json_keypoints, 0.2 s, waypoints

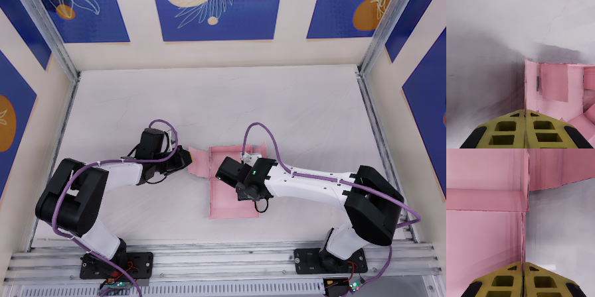R 204 -96 72, 39 -9 -92, 3 -99 11, 1. L 323 106 45, 42 -62 -66, 0 -73 68, 1. Camera -178 -5 964, 51 0 -86, -2 -100 -1
{"right": {"points": [158.2, -85.1, 182.0, 204.0, -85.0, 70.6, 204.7, -106.1, 72.8]}, "left": {"points": [272.8, 180.2, 125.0, 323.4, 98.6, 52.2, 323.5, 113.9, 38.2]}}

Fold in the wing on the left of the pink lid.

{"right": {"points": [163.1, -82.5, 181.9, 218.1, -81.0, 74.7, 217.9, -101.0, 76.2]}, "left": {"points": [272.6, 180.5, 124.2, 320.8, 98.2, 50.6, 320.9, 112.9, 37.0]}}
